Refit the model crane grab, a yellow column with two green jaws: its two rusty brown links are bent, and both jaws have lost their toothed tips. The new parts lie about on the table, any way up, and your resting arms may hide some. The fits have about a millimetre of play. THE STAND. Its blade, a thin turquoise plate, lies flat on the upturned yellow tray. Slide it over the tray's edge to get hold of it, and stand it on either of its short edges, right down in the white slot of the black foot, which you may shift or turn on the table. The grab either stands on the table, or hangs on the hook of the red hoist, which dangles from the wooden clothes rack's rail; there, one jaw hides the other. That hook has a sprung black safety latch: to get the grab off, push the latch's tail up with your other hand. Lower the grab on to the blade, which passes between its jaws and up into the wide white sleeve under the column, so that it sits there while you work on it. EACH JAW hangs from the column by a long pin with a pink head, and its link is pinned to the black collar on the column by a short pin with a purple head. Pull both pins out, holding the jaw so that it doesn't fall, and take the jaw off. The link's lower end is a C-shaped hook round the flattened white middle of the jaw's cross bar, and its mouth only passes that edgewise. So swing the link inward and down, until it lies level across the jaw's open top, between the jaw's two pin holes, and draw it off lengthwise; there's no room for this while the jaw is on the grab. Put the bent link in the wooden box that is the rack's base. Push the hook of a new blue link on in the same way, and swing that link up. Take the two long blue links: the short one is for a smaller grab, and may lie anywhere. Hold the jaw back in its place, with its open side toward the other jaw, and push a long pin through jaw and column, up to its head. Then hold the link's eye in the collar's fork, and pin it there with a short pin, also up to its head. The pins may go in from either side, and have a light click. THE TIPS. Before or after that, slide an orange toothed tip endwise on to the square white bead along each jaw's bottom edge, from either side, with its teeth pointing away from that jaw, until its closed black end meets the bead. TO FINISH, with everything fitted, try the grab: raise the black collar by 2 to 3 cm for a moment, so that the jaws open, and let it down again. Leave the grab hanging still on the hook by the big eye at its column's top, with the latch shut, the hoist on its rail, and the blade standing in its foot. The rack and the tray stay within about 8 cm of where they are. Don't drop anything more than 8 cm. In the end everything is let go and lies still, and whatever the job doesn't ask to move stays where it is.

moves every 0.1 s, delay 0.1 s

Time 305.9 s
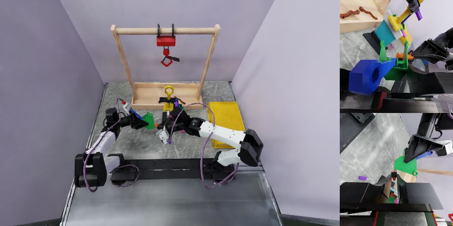C559 R484692344415552503459430559017 L465696357590518541540429442070

R495507506
R495507506
R494509506
R494510507
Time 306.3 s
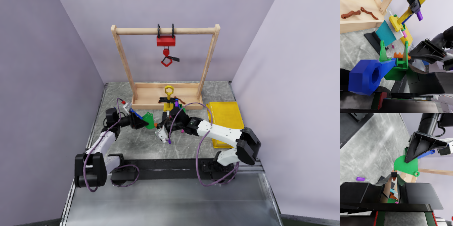C559 R482694347415552503459430559017 L465697357589518541541429443070

R494510507 L501499499
R494512507 L502499498
R494513507 L503498497
R494514507 L504498495499503498490
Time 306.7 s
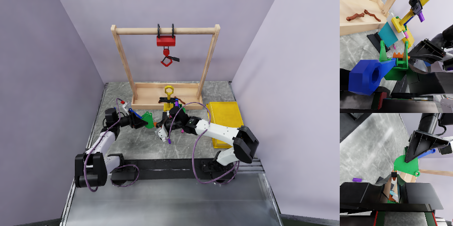C559 R481696349414551502460429558017 L463697359588519544544431442070

R494513505 L505497494498504497490
R494515505 L506496492498505497490
R494516504 L507496490498506496490
R494516504 L508495489497506496490
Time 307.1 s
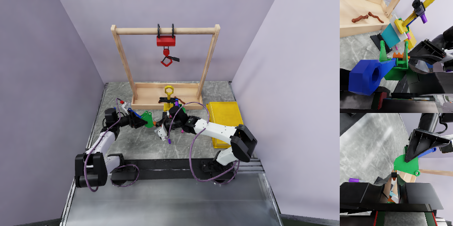C559 R480697351414550503460428557017 L462698360586520547547432443070

R495515502 L509495488497507495490
R496514500499500497490 L510494487497508495490
R497513499499500497490 L511493486497509495490
R497512499499500497490 L511493485497509494490
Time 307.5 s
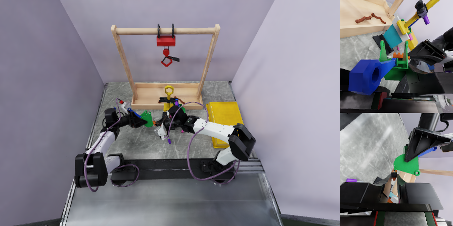C559 R480698352413550503461428557017 L462698361584521549549433444070

R498512499499500497490 L511493485497509494490
R498512499499500497490 L511493485497510494490
R498512499499500497490 L511493485497510494490
R498512499499500497490 L511493485497510494490
R502511497499502494490 L511493485497510494490
R507510494498504492490 L511493485497510494490
R509506490499505491490 L511493485497510494490
R510502485499505491490 L511493485497510494490
R510496482499504492490 L511493486497509494490
R508491482499503494490 L509494488498507495490
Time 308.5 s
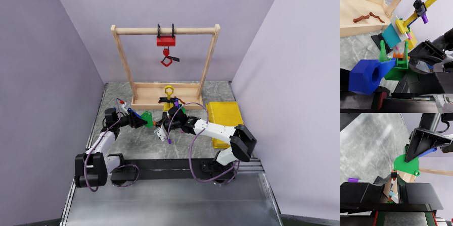C559 R480697351414551505460428556017 L462698360585520548548432444070

R506493487499502495516 L506495491499506497490
R504493491500502497516
R503494494500501497515 L497501502
R502493496 L496503506502496502490
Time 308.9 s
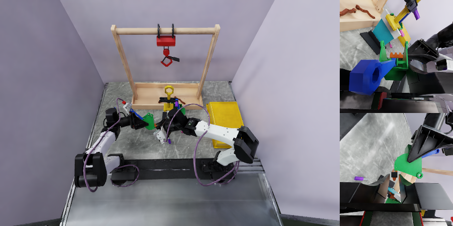C559 R482697347417555506458430557030 L466695356591516538537427442070

R502492496 L495504508502495503490
R501490496 L496504507502495503490
R500489497 L496504507501496503490
R501490499500501500500 L497504506501496502490
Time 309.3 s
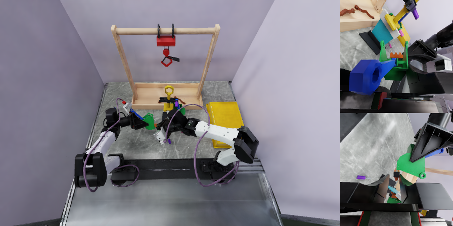C559 R482698347418557506456431558031 L466695356591516538537428441070

R503495500500502500500 L497504505501497502490
R505496496 L498503503
R505494491499502498500 L499502501
R505490486499501499500
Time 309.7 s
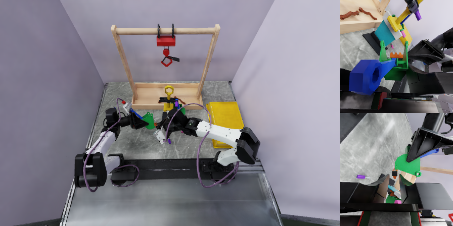C559 R483695346418557508457431558031 L465696357590517540540429441070

R504485483
R503483485500499501500
R502482487500499502500
R500488492501499502469
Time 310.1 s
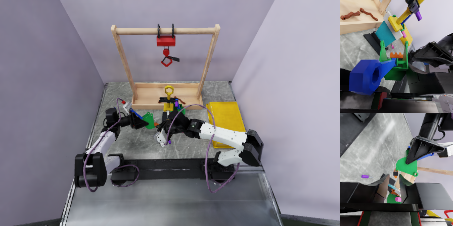C559 R484690341418557507457431558031 L465696357590517541540430441070

R499494496500500501469
R497502502500500500479
R495507506
R494510509
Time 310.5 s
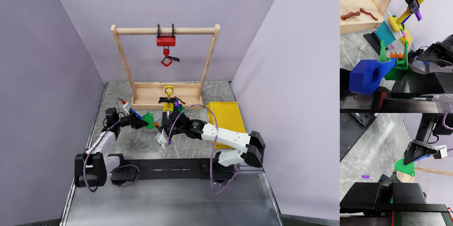C559 R484688339417556507458430557000 L465696357590517541540430441070

R492513510
R490515511
R490515513
R491515514
R491515513
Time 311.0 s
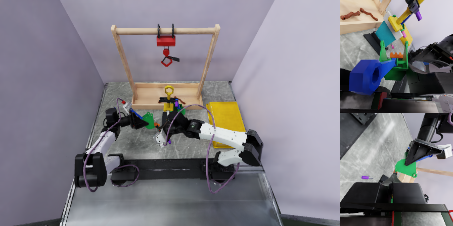C559 R483690341418557507457431558000 L465696357590517541540430442070

R490516512
R490517511
R491518511
R492517510
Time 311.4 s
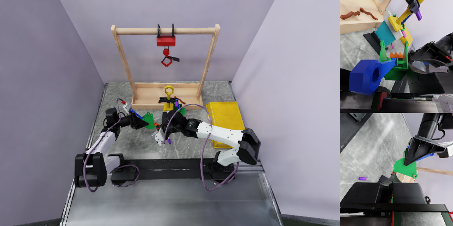C559 R481692343418556508459431559000 L465696357590517541540430442070

R493516509
R493516508
R494517508
R494518508
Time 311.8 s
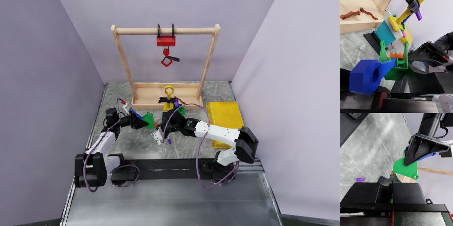C559 R479694345417556508459430559000 L465696357590517541540429442070

R496517506
R497516505
R499514504
R499514504
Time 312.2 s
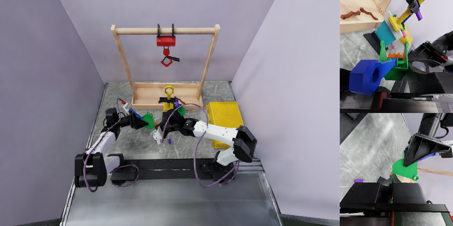C559 R478695346417555508459430559000 L465696357589517541540429442070

R500515504
R499515504
R500514503
R501512501
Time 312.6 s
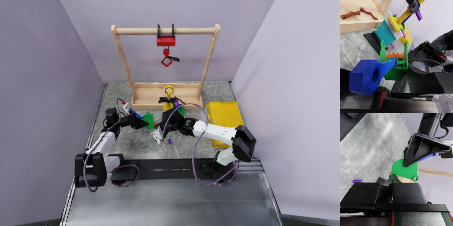C559 R478695347416554508459429558000 L465696357589517541541429442070

R502509498
R503508498 L501498500
R503508499498501497500 L501498500
R503508498498501497500 L501498500
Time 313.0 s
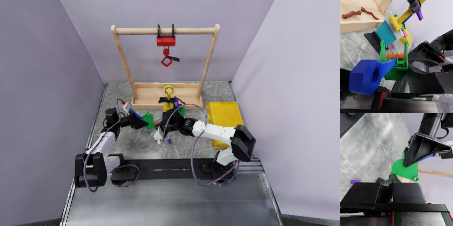C559 R477696348416554507459428556000 L464697357589518542541429442070

R503507499498501497500 L501498500
R503507498498501497500 L500498500
R503507499498501497500 L500498500
R503507499498501497500 L500498500
R503507499498501497500 L501498500
R510504492497501495500 L501498500
R518502485496500493500 L501498500
R525488488497503496500 L500498500
R531474494498507500500 L500498500
R531460506502516509514
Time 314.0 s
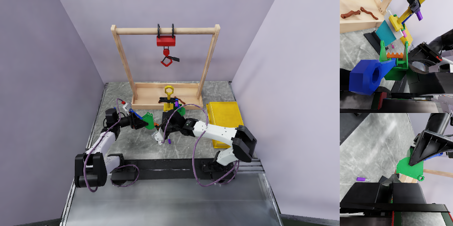C559 R482699345419559505455433559000 L465696357590517541540428443070

R528450516505524517505 L499500503
R529459520504533523507 L498503503503499503490
R527466523504540527500 L498505503504499504490
R526475520502544531507 L498509504509503508490
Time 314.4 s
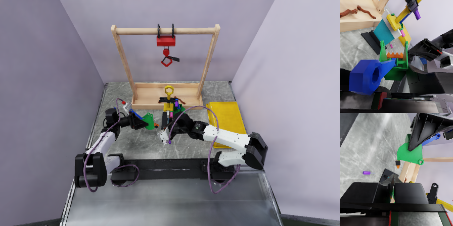C559 R491695346419556518467432565003 L465696356591516539538428442070

R523476518502547535505 L499514505512506511490
R521475514502547538508 L499515515518511516490
R521473514502548541505 L501516522523516520490
R521474513502549542508 L502514530528520523490
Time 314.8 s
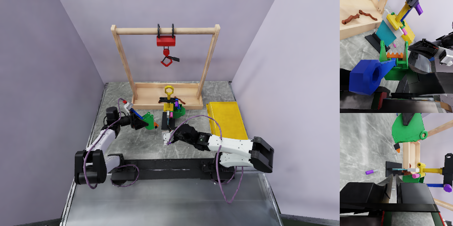C559 R502703347427545551508431572012 L465698359591520536540439431070

R522476512501549542500 L503513532532523525490
R522483511501548541508 L504510533531522524490
R524491510499547539505 L505508534530521522490
R526498509499546537507 L506509528525517519490
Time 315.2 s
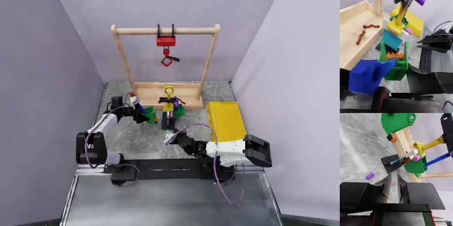C559 R508707348444530577549436560020 L467697371593528524532471410070

R526502508500545536500 L506511523522515517490
R527505509500545534507 L508513513515511513490
R529511509500544531505 L509513507510508509490
R528508510501542531507 L510513501505504506490
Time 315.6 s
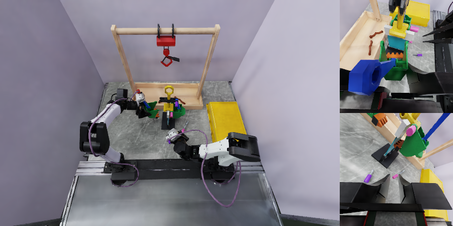C559 R516716349473525593578449536027 L470697380592535517520496402070

R524504511502541531505 L511512498502502503490
R520500515503540532507 L507510499
R520499518503541530505 L503511499
R516499524504540528507 L499512498498498503490
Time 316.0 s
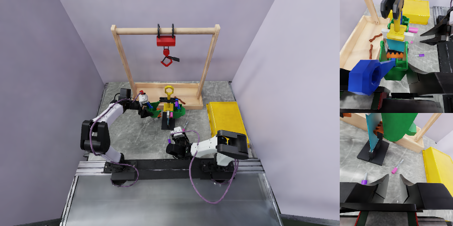C559 R522723351502527596594468507035 L474697380593534515516502401070

R512499528505539525500 L498513497497498503490
R511498528506536522505 L497513497497498504490
R513497525507532519500 L497513496496498504490
R513493516506523515500 L498512496497499503490
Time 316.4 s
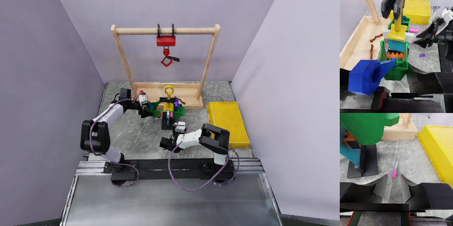C559 R525728359531531590595486472042 L474698380592535516516502401070

R508490510506516512500 L498509496497499502490
R501487507505509509500 L499507496497500502490
R496486506505504507500 L499503498
R494486505504502505500
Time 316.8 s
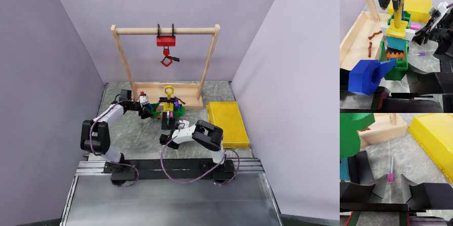C559 R529730361543533584590495456042 L474700379591537516518500402070

R493485505504501504500
R493485505504500503500 L501498502
R492485506504500503500 L501497503
R492486506504500503500 L501496503
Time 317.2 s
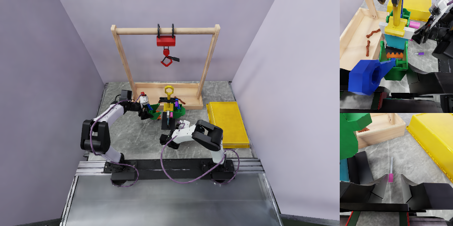C559 R529730361543533584589496455042 L473701378591538515517498402070

R495488505504500502500 L501495503
R498490503503500501500 L501495503
R500492502 L501495503
R500493502 L501497502
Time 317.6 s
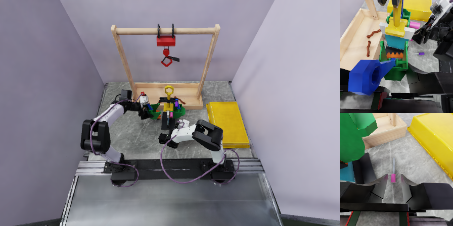C559 R528728362543533584589498455042 L474701379591538516517499402070

R499494502
R498496502
R499498501
hold
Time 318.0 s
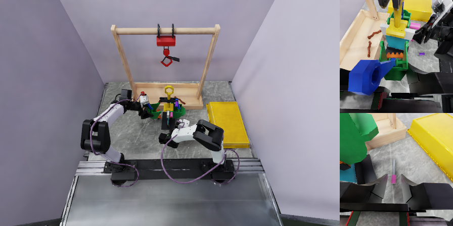C559 R527727362543531585589499455042 L474700379591538516517500401070

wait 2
R498510501500500502500 L503499501501500499490
R497518501 L507498503502499499490
R497526501500501503500 L510498503
R499533500 L512498502502500499490
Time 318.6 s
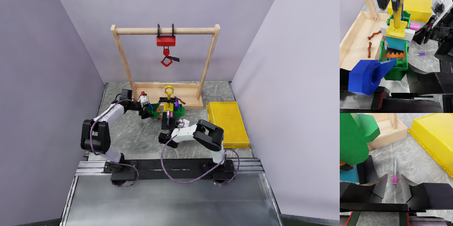C559 R526727363542531585589502455042 L475700380591537515516501401070

R503538498 L510501501501499499490
R505538497497500498500 L508503501
R507530496497500498500 L506506500500498499490
R507523496497500498500 L506509498
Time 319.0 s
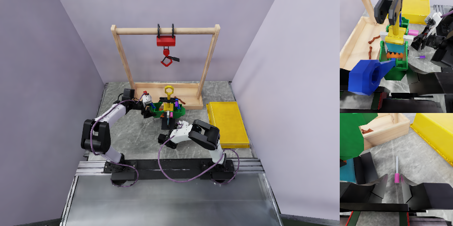C559 R525733363542532585589504455042 L479698380592535515515503401070

R506518496497500497500 L504511499498498499490
R507517495497500496500 L502510501498498500490
R508517495496500495500 L500508505498498500490
R508515495497500496500 L499508507498498500490
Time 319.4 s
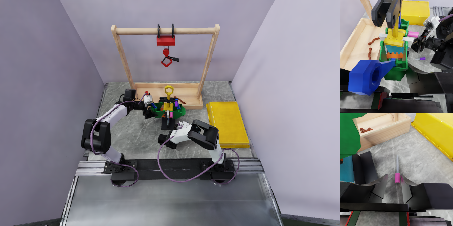C559 R525735364542532585589505454042 L481699380593534515514503401070

R505509496497500497500 L499506504
R502504498 L499503503
R499502499 L499499503501500500490
L500498503501502500490
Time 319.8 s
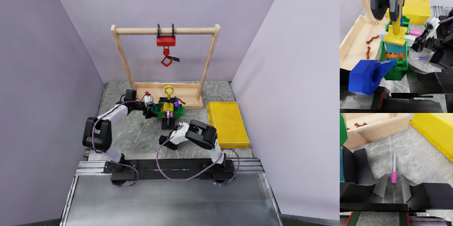C559 R527738363543531585589502454042 L481701381593535514515500401070

L501498504501503500490
L502498505501505499490
L502498505502505499490
L501498505502505499490
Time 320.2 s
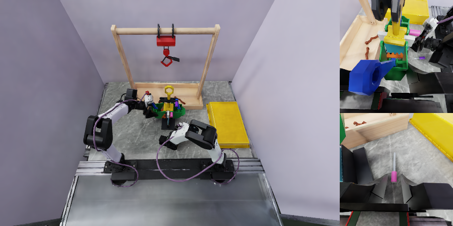C559 R527738363543532584589501454042 L481701381593535510511499401070

L501497505503505500490
L501497505503506500490
L502497505502506499490
L501497504502506499490
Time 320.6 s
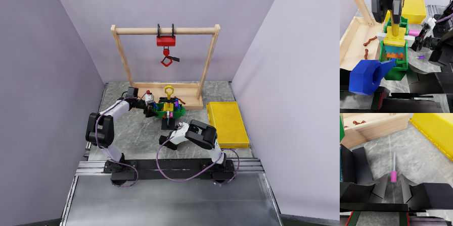C559 R527738362543533584589501454042 L482701382594535505506499400070

L502497503502506499490
L502497501502506498490
L503497501502506498490
L504497500502506498490
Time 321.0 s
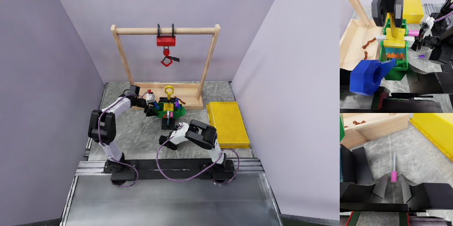C559 R527738362543533584589501454042 L484701382594535500500499400070

L503497500501505498490
L501497500501503498490
L500497500
L500497499
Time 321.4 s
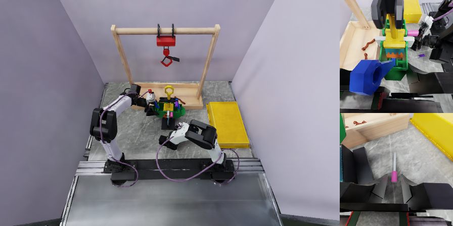C559 R527738363543533584589501454042 L484702383594535497496500400070

L500497498
L500497499
L500497498
L501497498
